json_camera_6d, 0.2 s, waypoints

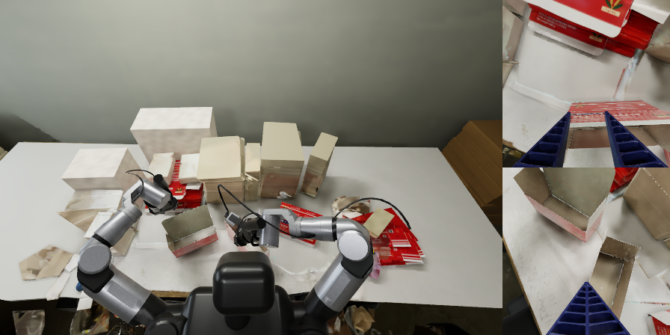R -64 293 973, -51 29 81, 49 -68 55, 0. L -400 209 1059, -12 38 92, 92 -31 25, 45. Camera 1184, 0 -63 -77
{"right": {"position": [-0.064, 0.293, 0.973], "rotation": [-0.709, -0.676, -0.202, 0.491, -0.679, 0.546], "gripper": 0.000}, "left": {"position": [-0.400, 0.209, 1.059], "rotation": [-0.382, -0.872, 0.306, 0.916, -0.314, 0.251], "gripper": 0.045}}

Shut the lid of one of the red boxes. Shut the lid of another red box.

{"right": {"position": [-0.098, 0.300, 0.979], "rotation": [-0.732, -0.649, -0.206, 0.451, -0.689, 0.567], "gripper": 0.000}, "left": {"position": [-0.400, 0.209, 1.059], "rotation": [-0.384, -0.872, 0.305, 0.915, -0.316, 0.250], "gripper": 0.044}}
